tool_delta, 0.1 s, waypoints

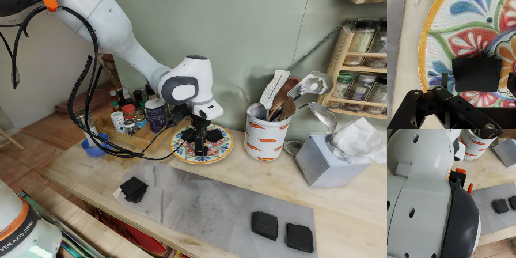R -4 499 559, -1 100 -6, 17 6 98, 76. Camera 524, -4 58 81, 100 7 0

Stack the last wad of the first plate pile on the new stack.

R504498504500500500499
